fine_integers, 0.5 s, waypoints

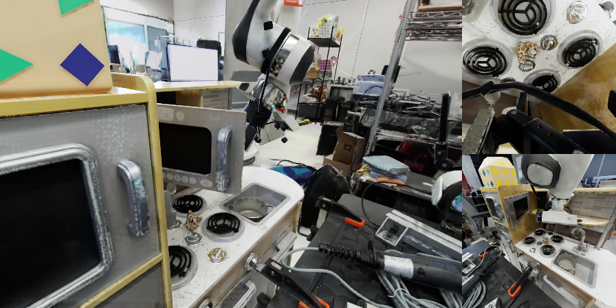R 600 -34 241, 23 44 -87, -68 71 18, 85. Camera 231 401 473, 60 -71 -36, -75 -66 4
59994,-3376,24076,-9490,25391,4838,8460

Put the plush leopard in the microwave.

67856,611,7686,-13528,18565,7250,8445
